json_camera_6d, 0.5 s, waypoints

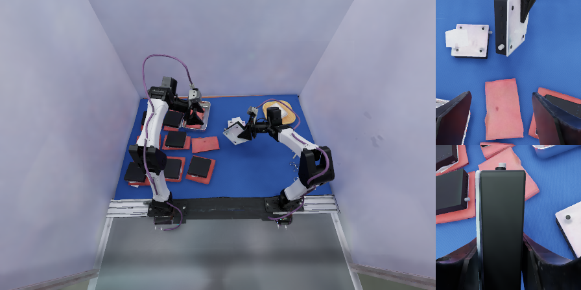R 121 -63 927, -93 -1 36, 28 -65 71, 32. L -77 -138 822, 90 17 41, 6 88 -48, 66. Camera 955, 0 -47 -88
{"right": {"position": [0.121, -0.063, 0.927], "rotation": [-0.230, -0.762, -0.606, 0.281, -0.648, 0.708], "gripper": 0.032}, "left": {"position": [-0.077, -0.138, 0.822], "rotation": [0.441, -0.450, -0.776, 0.057, 0.877, -0.477], "gripper": 0.066}}

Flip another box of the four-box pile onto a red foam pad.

{"right": {"position": [0.097, -0.038, 0.894], "rotation": [-0.228, -0.549, -0.804, 0.056, -0.832, 0.552], "gripper": 0.016}, "left": {"position": [-0.050, -0.072, 0.808], "rotation": [0.519, -0.437, -0.734, 0.046, 0.872, -0.487], "gripper": 0.076}}
